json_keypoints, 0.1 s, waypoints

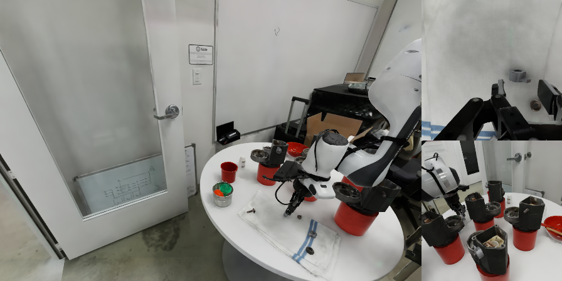R 525 166 54, 16 5 -99, 23 -97 -1, 40. Camera 333 716 607, 71 -53 -46, -59 -81 2
{"arm": {"points": [505.6, 160.1, 172.4, 518.4, 195.1, 54.5, 532.1, 136.9, 53.8]}}

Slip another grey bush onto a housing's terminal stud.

{"arm": {"points": [506.1, 159.8, 161.0, 519.2, 193.8, 42.8, 532.6, 135.5, 42.7]}}
